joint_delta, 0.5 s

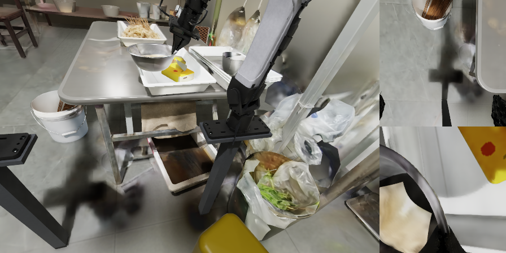R joints 20 84 66 -54 -13 26, 284 -165 145, 20 31 -93, -3 -94 -33, 4. L joints 13 77 98 -85 6 10, 271 358 312, 45 0 -90, 2 -100 1, 94. Camera -334 -31 342, 71 -28 -64, -26 -96 13

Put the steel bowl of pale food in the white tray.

R448419392588513550496 L500500500500500500501
